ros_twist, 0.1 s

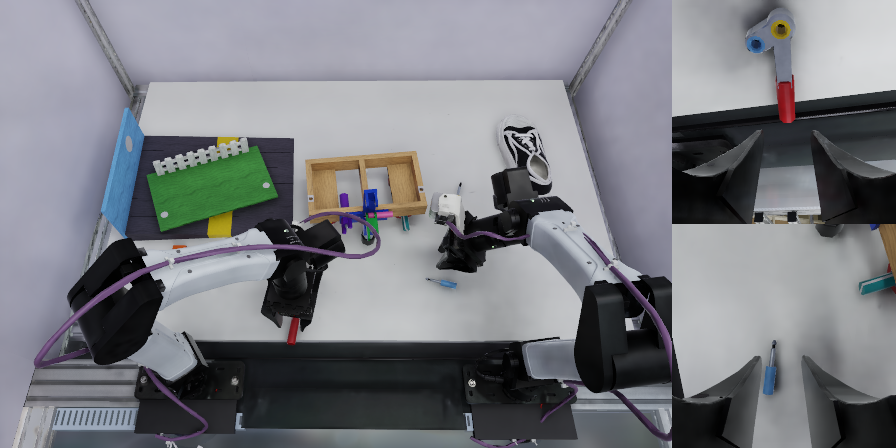R 225 -173 89, 10 75 -65, 98 -20 -8, 35. L 105 116 59, 0 0 -100, -16 -99 0, 40. Camera -181 12 955, 48 2 -88, 1 -100 -2

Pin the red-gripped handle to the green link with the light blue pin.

right_twist: {linear: {x: -0.037, y: -0.030, z: -0.022}, angular: {x: -0.08, y: -0.08, z: -0.09}}
right_gripper: {position: 0.035}
left_twist: {linear: {x: 0.000, y: 0.000, z: 0.000}, angular: {x: 0.00, y: 0.00, z: 0.00}}
left_gripper: {position: 0.040}
